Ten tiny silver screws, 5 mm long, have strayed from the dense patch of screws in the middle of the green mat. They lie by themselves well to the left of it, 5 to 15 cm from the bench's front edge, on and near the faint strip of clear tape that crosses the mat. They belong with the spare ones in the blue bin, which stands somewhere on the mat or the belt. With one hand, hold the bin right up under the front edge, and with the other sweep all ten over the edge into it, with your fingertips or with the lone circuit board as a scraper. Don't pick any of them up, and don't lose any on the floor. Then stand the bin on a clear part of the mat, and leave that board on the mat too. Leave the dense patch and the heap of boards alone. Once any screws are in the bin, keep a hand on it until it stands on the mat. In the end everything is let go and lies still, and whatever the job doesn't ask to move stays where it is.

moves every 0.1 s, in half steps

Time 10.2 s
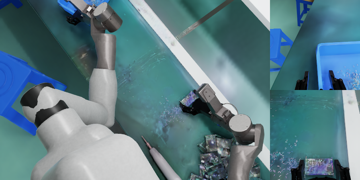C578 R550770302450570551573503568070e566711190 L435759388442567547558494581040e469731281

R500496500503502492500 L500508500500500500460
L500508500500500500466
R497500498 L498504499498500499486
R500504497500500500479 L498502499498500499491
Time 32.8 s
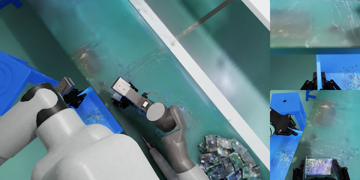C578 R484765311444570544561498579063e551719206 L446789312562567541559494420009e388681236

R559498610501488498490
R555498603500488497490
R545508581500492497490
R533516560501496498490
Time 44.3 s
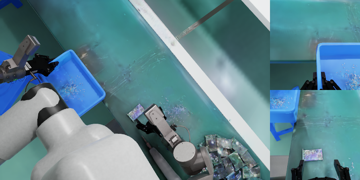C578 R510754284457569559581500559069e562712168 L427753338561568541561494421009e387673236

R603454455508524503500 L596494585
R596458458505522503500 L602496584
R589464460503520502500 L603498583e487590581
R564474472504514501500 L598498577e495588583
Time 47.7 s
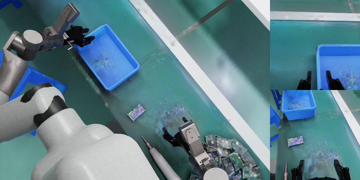C578 R532744274466564569590500545069e562702149 L455753363563567540559493420033e382696262

L484436506
L488456504
L492478501
L496492502
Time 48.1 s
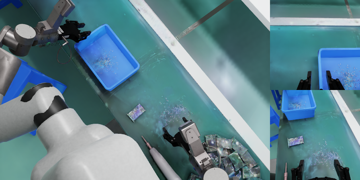C578 R532744274466564569590500545069e562702149 L454745364562566541559494420033e381693261

hold
hold
hold
hold
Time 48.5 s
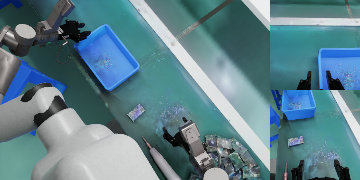C578 R532744274466564569590500545069e562702149 L453745364562567541559494420034e381693261

hold
hold
hold
hold
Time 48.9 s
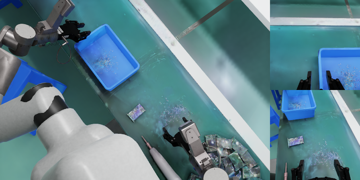C578 R532744274466564569590500545069e562702149 L453745364562567541559494420034e381693261

hold
hold
hold
hold
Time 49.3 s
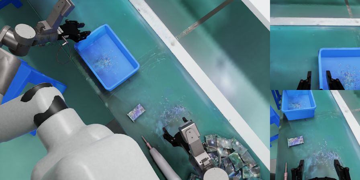C578 R532744274466564569590500545069e562702149 L453745364562567541559494420034e381693261

done
